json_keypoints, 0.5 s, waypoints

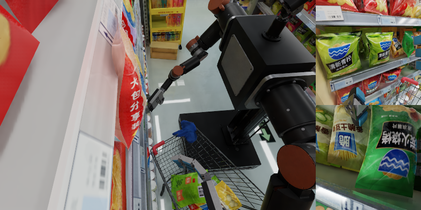R 548 -184 -395, 79 -61 -9, -60 -72 -33, 122, tips -102 -40 148, -150 -183 137, -124 -203 134, -94 -220 132. L 389 483 -137, 92 1 -38, 15 -93 33, 144, tips -105 36 147, -157 205 127, -127 222 126, -94 234 127. Camera 484 542 583, -5 -56 -83, -100 9 0
{"right": {"points": [453.2, -111.1, -383.3, 590.4, -132.8, -370.8, 504.7, -236.0, -418.4], "thumb": [-101.7, -40.2, 148.0], "index": [-150.4, -182.9, 137.5], "middle": [-123.6, -203.4, 134.0], "ring": [-94.4, -220.4, 132.0]}, "left": {"points": [278.5, 481.4, -91.4, 401.3, 405.8, -110.3, 377.5, 559.3, -164.1], "thumb": [-104.5, 35.5, 147.1], "index": [-157.1, 204.8, 127.0], "middle": [-127.0, 221.7, 126.0], "ring": [-94.4, 234.2, 127.0]}}

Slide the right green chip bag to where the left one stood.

{"right": {"points": [452.7, -107.2, -384.0, 579.2, -141.3, -377.6, 515.5, -218.8, -412.6], "thumb": [-99.7, -47.2, 145.6], "index": [-132.9, -159.2, 144.3], "middle": [-102.3, -172.4, 142.0], "ring": [-73.0, -186.8, 139.4]}, "left": {"points": [278.5, 481.4, -91.4, 401.4, 405.7, -110.2, 377.5, 559.3, -164.1], "thumb": [-104.5, 35.4, 147.1], "middle": [-126.8, 221.4, 126.2], "ring": [-94.7, 234.6, 126.8]}}
